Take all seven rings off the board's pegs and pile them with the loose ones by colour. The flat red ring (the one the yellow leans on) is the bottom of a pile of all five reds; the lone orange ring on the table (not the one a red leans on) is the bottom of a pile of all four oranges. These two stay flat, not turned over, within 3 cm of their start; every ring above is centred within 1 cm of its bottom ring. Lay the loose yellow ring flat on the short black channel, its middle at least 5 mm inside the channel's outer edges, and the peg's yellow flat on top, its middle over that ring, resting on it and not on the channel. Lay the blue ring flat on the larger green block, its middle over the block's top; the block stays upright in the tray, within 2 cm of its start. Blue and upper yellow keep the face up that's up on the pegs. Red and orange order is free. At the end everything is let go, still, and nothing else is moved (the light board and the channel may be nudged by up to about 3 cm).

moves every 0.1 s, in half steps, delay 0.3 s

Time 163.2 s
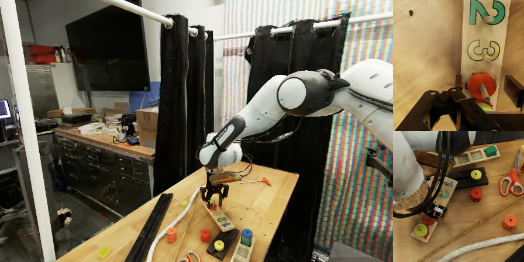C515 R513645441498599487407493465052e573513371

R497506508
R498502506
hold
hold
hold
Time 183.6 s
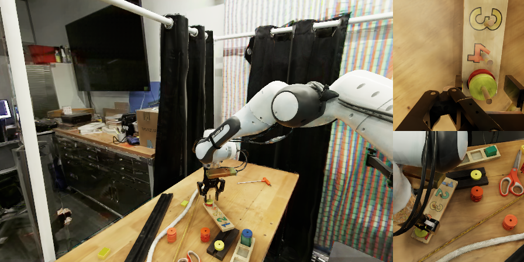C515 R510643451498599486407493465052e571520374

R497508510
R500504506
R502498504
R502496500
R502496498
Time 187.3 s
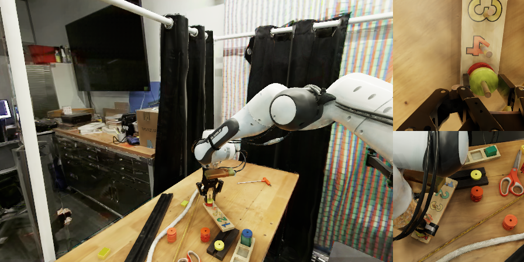C515 R509643452497599488407493465035e570521374

R504476498
R502476498
R502476498
R500474500
R500474500
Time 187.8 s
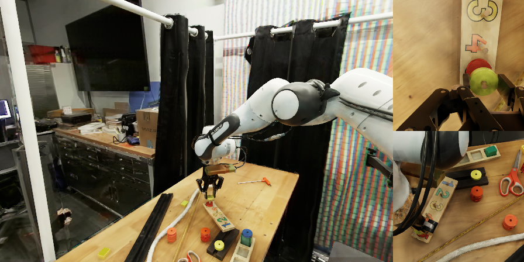C515 R509639453498599488407494465035e571518373

R502470500
R502466502
R500474500
R500484500
R498494498
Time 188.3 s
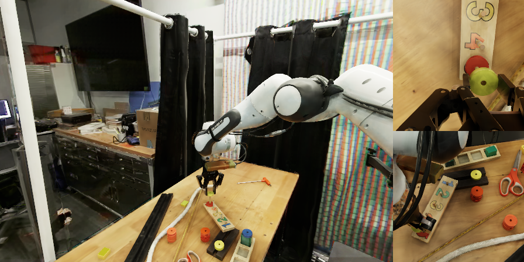C515 R509634453498599488407494465035e571515372

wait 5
R499490482
R501480466500500500490
R503476438502500500490
R503476416
R504480404506500500490
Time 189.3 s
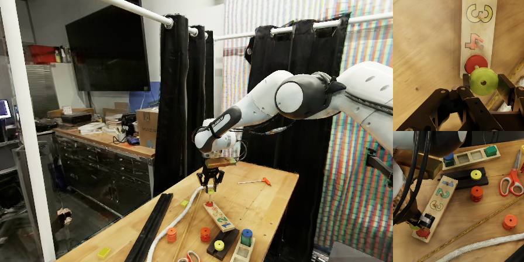C515 R510631452498599488407494465035e572513371

R506486394508500501490
R509490392508500501490
R511490391510500501490
R510490423508500501490
R510490425508500501490
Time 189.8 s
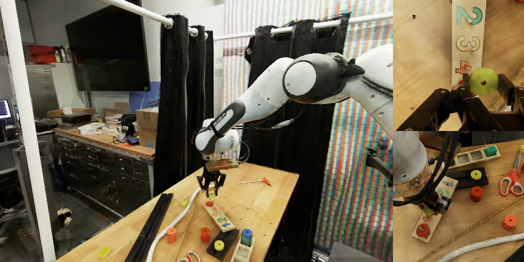C515 R510629438499599488407495465035e573503365

R510490423510500501490
R509492414510500501490
R503492434510498501490
R504490430510498501490
R504488428510498501490
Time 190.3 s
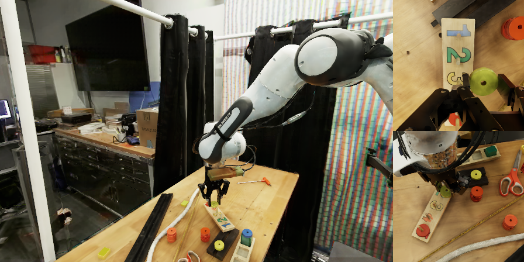C515 R512629421500600491406497465035e574492356

R504488418510498501490
R503488438510498501490
R501492436510498501490
R501494432510498501490
R502498430510500501490
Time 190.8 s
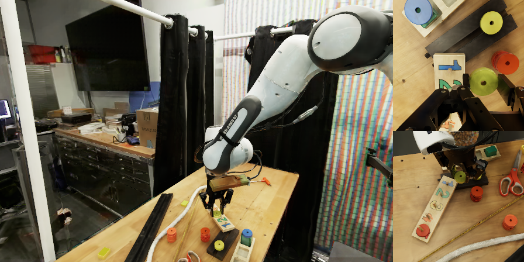C515 R514629407501600493406498465035e575487349

R501516436510498501490
R500530448510498503490
R499534464508498503490
R497538484508500503490
R492538499508500503490
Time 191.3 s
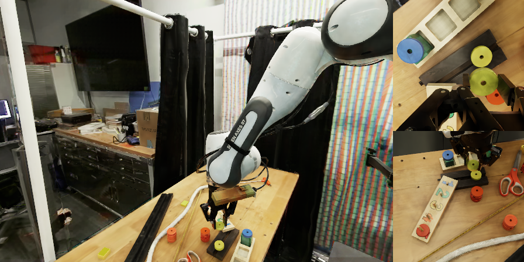C515 R515632392502600496406500465035e575483343

R487540509506498502490
R485538513506498502490
R483536515506498502490
R481532517506498502490
R481528517506498502490
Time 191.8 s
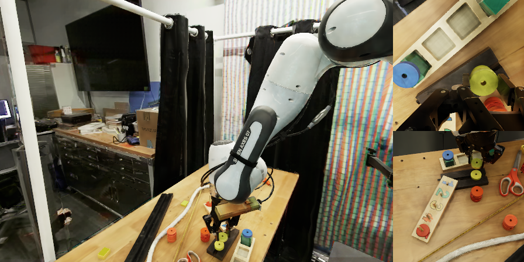C515 R517638387502600497406501465035e573484343

R478524518506498502490
R478524518506498502490
R476524518
R476520520
R476516520
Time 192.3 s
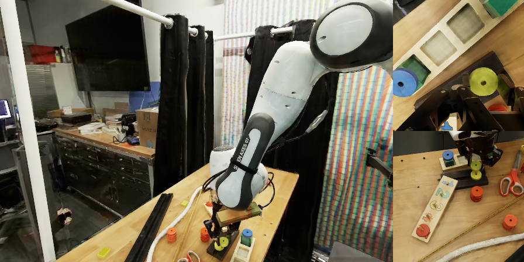C515 R518641387502600497406501465035e571486345

R476512520
R476510520
R476508520
R481508517
R487508511
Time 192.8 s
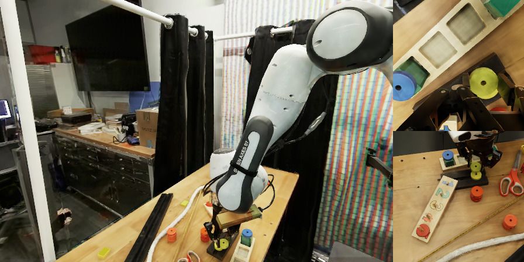C515 R517643387502600498406501465035e570487346

R494506506
hold
hold
R502496498
R502496498
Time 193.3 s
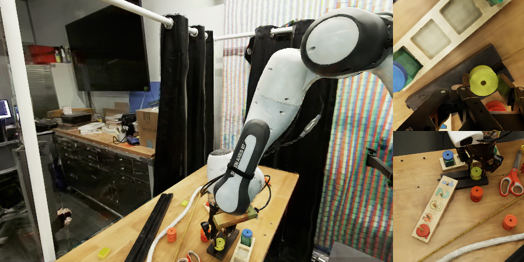C515 R514645390501600500407501464035e568489346

R502496498
R502496498
R502496498
R502496498
R502496498
R502496498
R502496498
R502496498
R502496498
R502496498
R502496498
R502498498
R502498496
R502500496
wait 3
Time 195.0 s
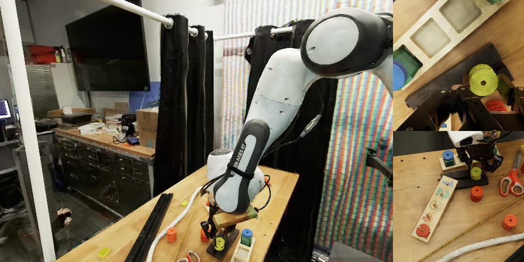C515 R515644390501600500407501465035e568489346

hold
hold
R500500500498500500517
R500500500498500500517
R500500500498500500517
R500500500498500500512
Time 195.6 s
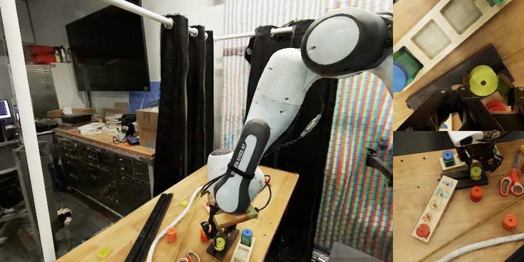C515 R515644389501600500407501465035e568489346

hold
hold
hold
hold
hold
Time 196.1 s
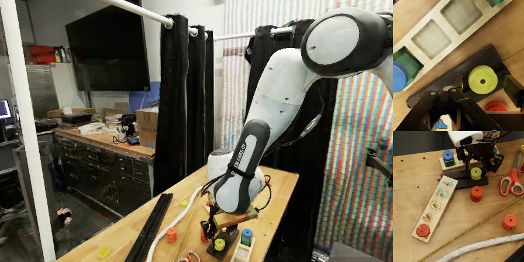C515 R515644389501600500406501465052e568489346

hold
hold
hold
R498480502
R498458502
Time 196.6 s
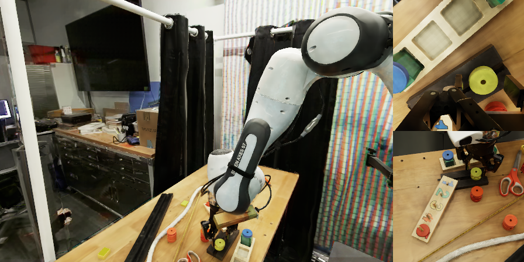C515 R515644389501600499406501465052e569488346

R496430526
R496406552
R496422576498500502500
R495448590496500502500
R495478594494500502500
R493502566
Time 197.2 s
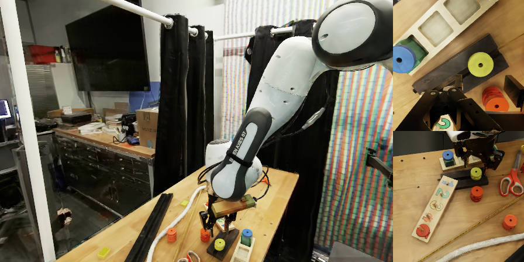C515 R514633395501600499407501464052e573485345

R487516567494500502500
R480524573494500504500
R477526588494500504500
R480526573494500504500
R482526577494500502500
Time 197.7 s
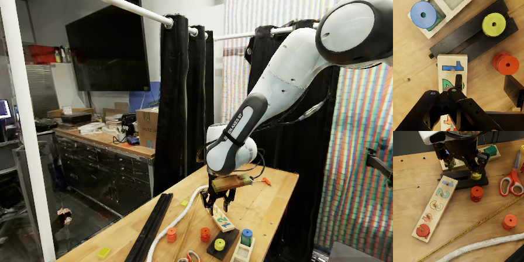C515 R515627408501600497407499464052e576485348

R479526583494500502500
R479524593494500502500
R480524575
R482526579494500504500
R479528585494500504500
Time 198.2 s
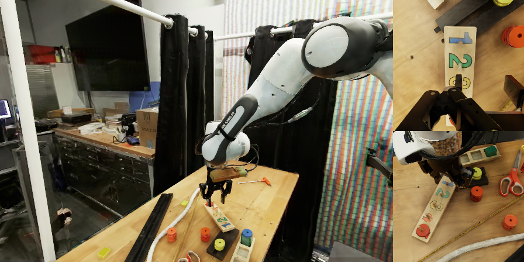C515 R513627424500600493407497464052e575491355

R479528593494500504500
R480528577
R480530571
R481530563
R481530557
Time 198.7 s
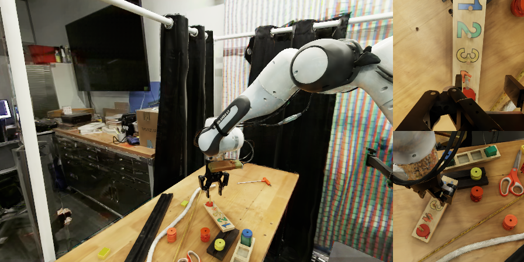C515 R513626437499600491407495464052e575498362

R484528553498500502500
R486528545
R489528537
R489528531
R490528527
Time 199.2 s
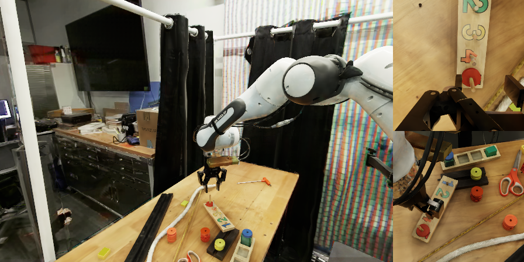C515 R511627446498599489407494464052e574505367

R490526527
R492526527
R492526525
R492528519
R495528514
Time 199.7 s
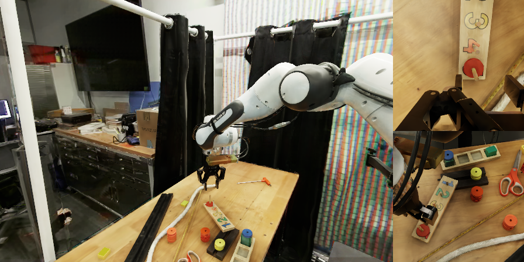C515 R510627451497599489407494464052e573509369

R495528510
R495526508
R495526508
R496524506
R498518506
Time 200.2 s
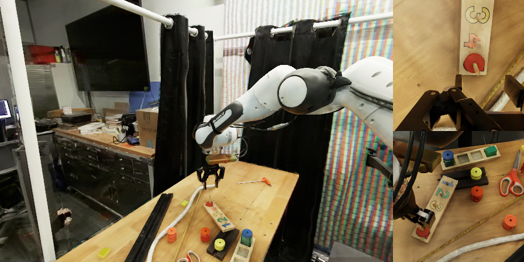C515 R510627453497599489407493464052e573511370

R498508504
R498500504
R500496502
R500496500
hold
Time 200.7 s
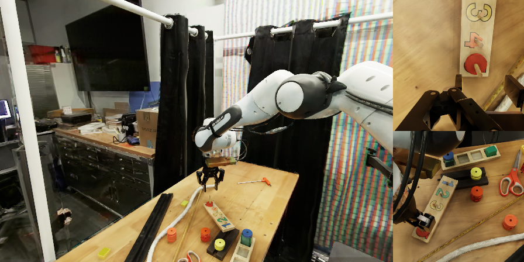C515 R510631453497599488407493464052e572514371

hold
hold
hold
hold
hold
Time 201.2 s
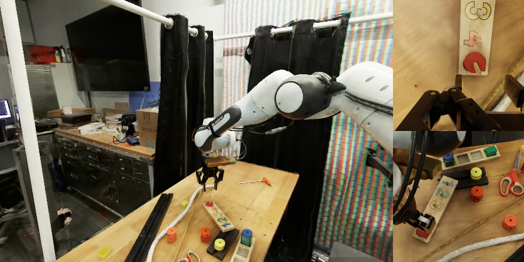C515 R509631454497599489407493464052e572514371

hold
hold
hold
R502498498
R502498496
R502498496
R502498496
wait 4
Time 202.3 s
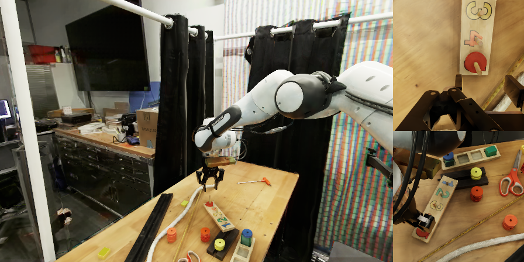C515 R509630454497599489407494464052e572514371

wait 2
R500520498498500500500
R498540494
R498558494
R496568496
R494568498
R492554501
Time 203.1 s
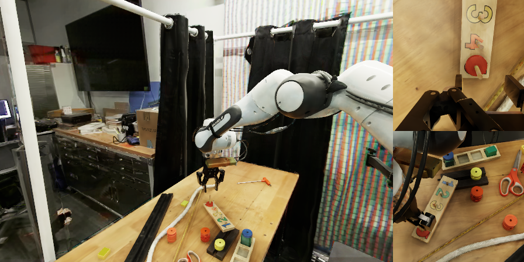C515 R510632452498599488407494464052e572514371

R492544503
R490536505
R489532507
R489532507
R491532507
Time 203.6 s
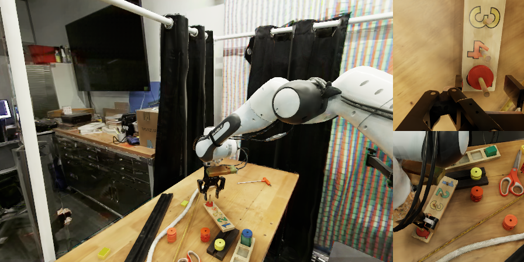C515 R510641451498599488407493464052e571517372

R491532507
R491532509
R489530509
R489524509
R489520511
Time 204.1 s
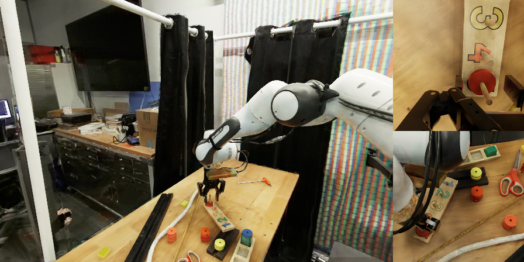C515 R510644450498599488407493464052e570519373

R489516511
R489514511
R489514511
R489514511
R491512511
R493510509
R495506508
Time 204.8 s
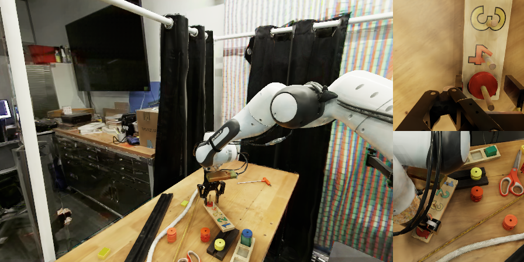C515 R510646450498599488407493464052e570520373

R498502504
hold
R502496498
R504496496
R504496494
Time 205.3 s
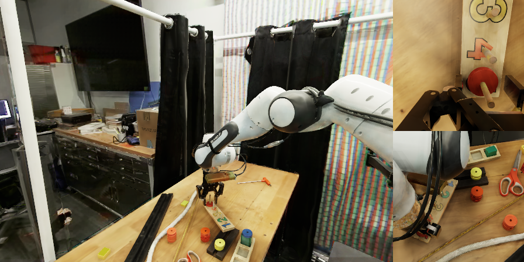C515 R509648452497599489407493464052e569523374

R504496494
R504496496
R502496496
R502496498
R502496498
R502496498
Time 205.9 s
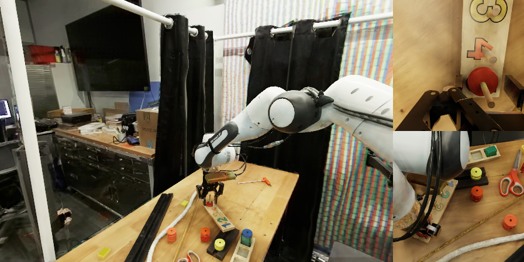C515 R509648451497599488407493464052e569523374

R502496498
R502496498
R502496498
hold
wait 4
R502502498500500500460
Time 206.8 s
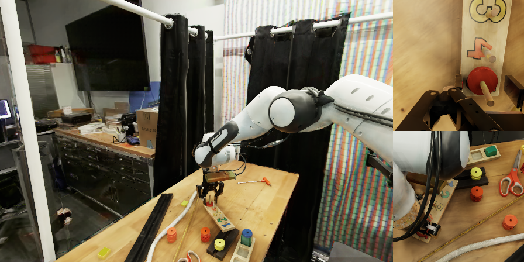C515 R509647451497599488407493464052e569523374

R502500498500500500460
R502500498500500500460
R500500498500500500460
R500500500500500500464
R500500500500500500464
R500500502500500500464
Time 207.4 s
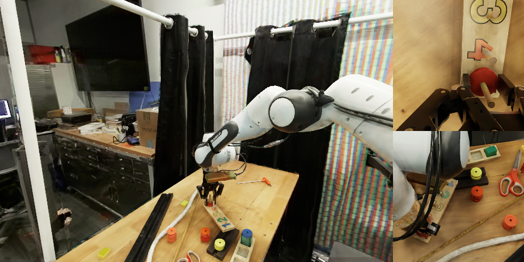C515 R509648451498599488407493464035e569522374

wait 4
R500492500
R500486498
R502480496
R502476494
R504474494
R504472494
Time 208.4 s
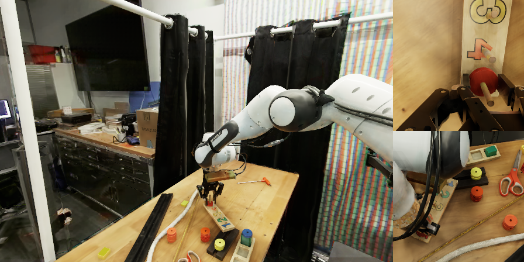C515 R509647451497599488407493464035e569522374

R504472494
R504474496
R504474496
R504476496
R504476496
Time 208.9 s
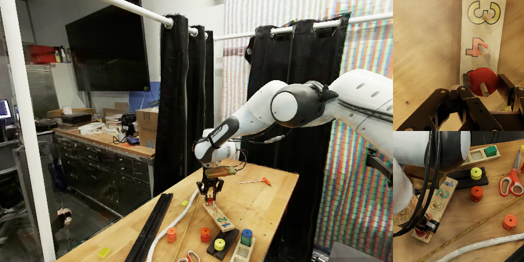C515 R509642451498599488407494464035e570519373

R504476498
R504474498
R504474498
R504470498
R504466498
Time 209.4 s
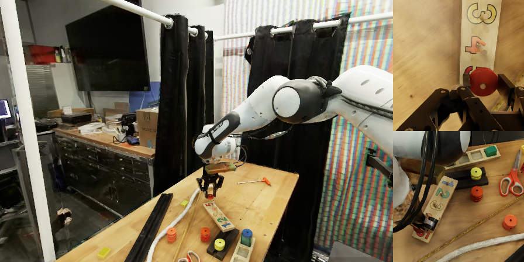C515 R509637452498599488407494464035e571516372

R502474498
R502484496
R502494496
R502500494
R502502496
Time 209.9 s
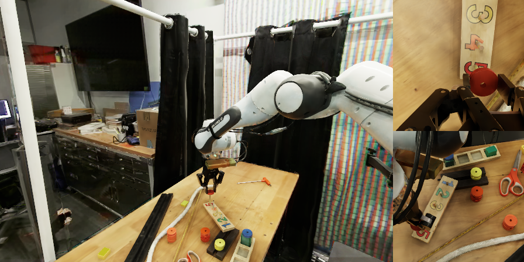C515 R510631452498599488407494464035e571513371

hold
hold
hold
R496498498
R496498498
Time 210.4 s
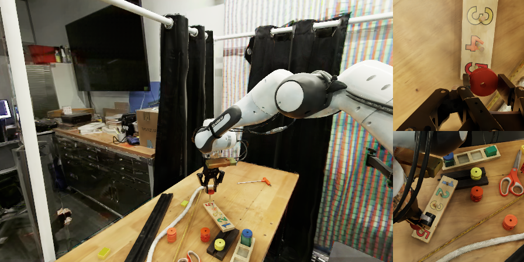C515 R510631452498599488407494464035e572512371

R496498498
R496500498
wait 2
R495490484
R495482467
R491478441504500498490
R488478423506500498490
R487482415508502499490
R489488407510502499490
R491492405510504497490
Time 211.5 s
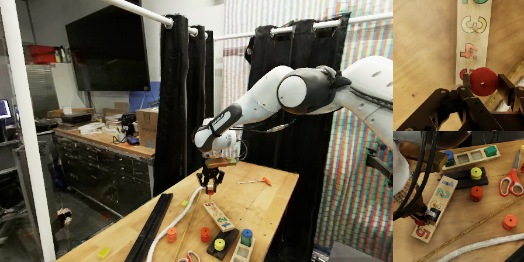C515 R509629446498599487407493463035e572508368

R493496407512504497490
R493496409512502497490
R495494409514502497490
R497494415514502497490
R497494415514502497490
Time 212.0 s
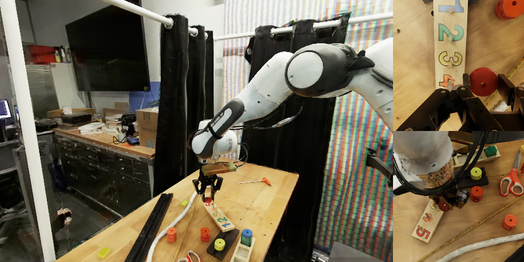C515 R505629427499599490407495463035e571498359

R495492417514500495490
R495492433514500497490
R494506443514500497490
R496518456514502499490
R498524470512502499490
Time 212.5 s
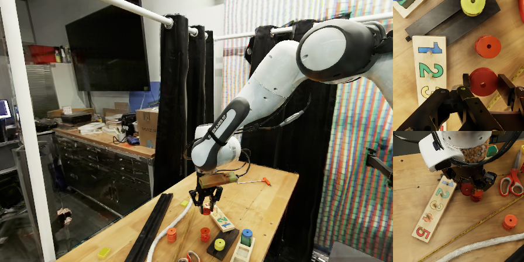C515 R503629409500600493407497462035e570491351

R497532488510502499490
R498532504510500499490
R493532513510500499490
R491532517510500499490
R486532519508500501490
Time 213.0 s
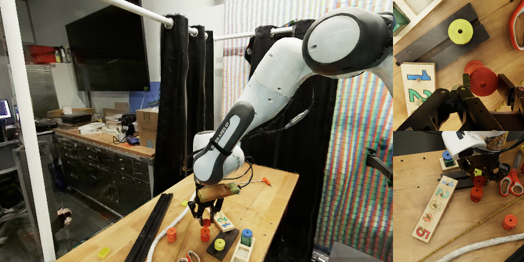C515 R504633400501600495407499463035e569489348

R486532519508500501490
R486532521508500501490
R484528521508500501490
R484526521508500501490
R484524523508500501490
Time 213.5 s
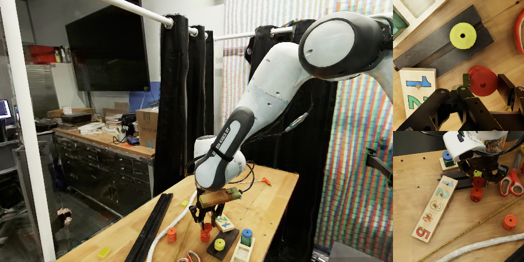C515 R504637399501600496407499463035e568490348

R484520523508500501490
R482516523508500499490
R482514523508500499490
R482512523508500501490
R480512523508500501490
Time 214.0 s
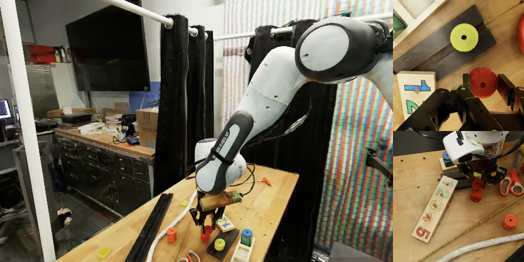C515 R505639399501600496407499463035e567491349

R482512523508500501490
R482510519506500500490
R487510515
R491506509
R498502506
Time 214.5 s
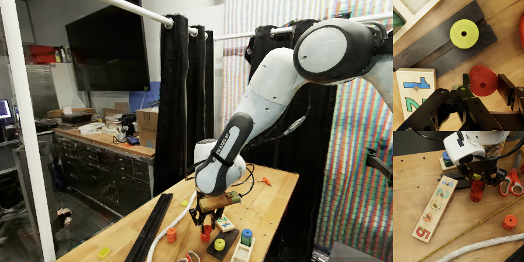C515 R503640401501600498407500463035e566492349

hold
hold
R502496498
R502496496
R502496496
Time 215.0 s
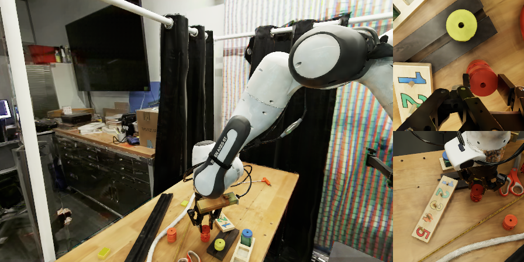C515 R502641402501600499407500463035e565494350

R502496496
R502496496
R502496496
R502496496
R502496496
R502496496
R502496496
R502496496
R502498496
R502498496
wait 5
R498500500500500500517
R498500500500500500517
R500500500500500500517
